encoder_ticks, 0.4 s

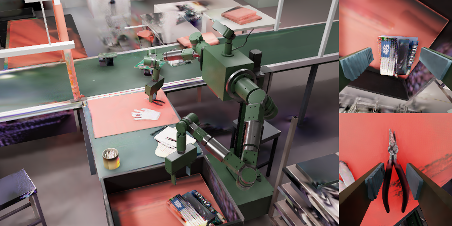R joints 155 -47 -139 -124 77 125 121, 320 -367 32, 11 -14 -98, -79 -61 0, 37. L joints -140 -43 141 -120 -69 110 8, 428 429 99, -1 2 -100, -93 -37 0, 86. Camera 863 1477 1233, -28 -78 -56, -94 34 0
3810,1511,465,642,2918,3468,3422,37,459,1557,3651,683,1259,3300,2144,86

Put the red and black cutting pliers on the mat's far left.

3836,1503,492,635,2957,3499,3438,0,563,1673,3599,732,1284,3185,2302,86
